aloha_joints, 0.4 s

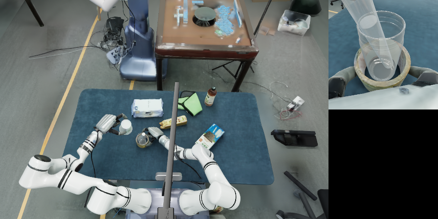R joints 81 -123 11 -41 -45 32 18, 417 147 37, -31 75 -59, 92 38 1, 84, tips -6 79 140, -10 150 145, -19 82 91, -37 86 78, -52 84 64. L joints -25 -36 -10 -116 91 64 -25, 367 232 349, 12 -74 -66, 98 -1 19, 59, tips -34 84 131, -33 133 157, -7 83 92, 3 93 75, 22 93 73. Camera -99 -2 1331, 51 1 -86, 2 -100 0
[-0.433, -0.626, -0.180, -2.019, 1.590, 1.114, -0.434, 0.63, -0.034, 0.084, 0.131, -0.033, 0.133, 0.157, -0.007, 0.083, 0.092, 0.003, 0.093, 0.075, 0.022, 0.093, 0.073, 1.409, -2.152, 0.199, -0.710, -0.787, 0.557, 0.311, 0.81, -0.006, 0.079, 0.140, -0.010, 0.150, 0.145, -0.019, 0.082, 0.091, -0.037, 0.086, 0.078, -0.052, 0.084, 0.064]

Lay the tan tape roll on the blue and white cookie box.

[-0.433, -0.626, -0.180, -2.019, 1.590, 1.114, -0.434, 0.61, -0.034, 0.083, 0.131, -0.033, 0.133, 0.157, -0.007, 0.083, 0.092, 0.003, 0.093, 0.075, 0.022, 0.093, 0.073, 1.420, -2.087, 0.210, -0.838, -0.686, 0.592, 0.203, 0.60, -0.006, 0.079, 0.140, -0.010, 0.150, 0.145, -0.019, 0.082, 0.091, -0.037, 0.086, 0.078, -0.052, 0.084, 0.064]
